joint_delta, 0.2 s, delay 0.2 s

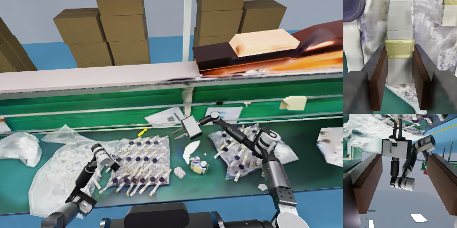R joints -13 74 11 -49 146 73 85, 584 -91 236, -24 91 -34, -95 -30 -13, 36. L joints -122 -82 127 -114 -33 123 -5, 496 325 49, 10 -11 -99, -75 -66 0, 17. Camera -58 -39 1146, 68 -3 -73, -7 -100 -2

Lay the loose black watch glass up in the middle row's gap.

R493503523507476510535499 L509505499492502498501494
